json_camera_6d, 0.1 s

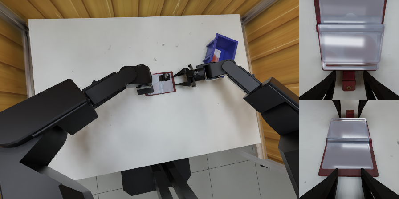R 129 -96 629, -89 18 43, -18 -98 3, 39. L -22 -70 592, 3 4 100, 18 98 -4, 48. Camera 612, 14 -6 -99
{"right": {"position": [0.129, -0.096, 0.629], "rotation": [-0.428, 0.057, -0.902, -0.183, -0.983, 0.025], "gripper": 0.039}, "left": {"position": [-0.022, -0.070, 0.592], "rotation": [0.984, -0.176, -0.018, 0.175, 0.983, -0.045], "gripper": 0.048}}

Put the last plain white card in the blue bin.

{"right": {"position": [0.130, -0.092, 0.637], "rotation": [-0.445, 0.048, -0.894, -0.182, -0.983, 0.037], "gripper": 0.039}, "left": {"position": [-0.006, -0.072, 0.579], "rotation": [0.962, -0.178, -0.209, 0.173, 0.984, -0.044], "gripper": 0.047}}
